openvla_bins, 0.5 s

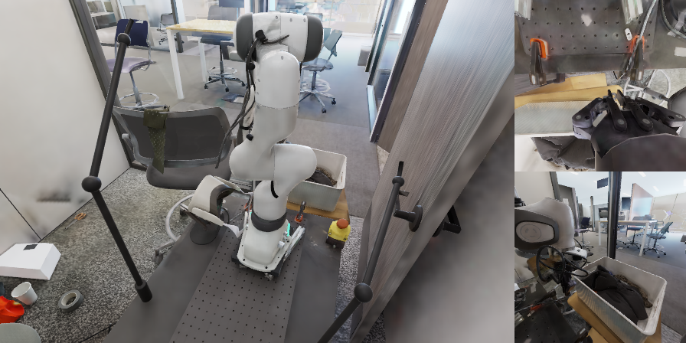R 50 76 1169, -8 84 54, -95 -24 22, 18. Camera 926, 1 -79 -61

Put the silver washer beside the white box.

131 154 158 150 133 122 0
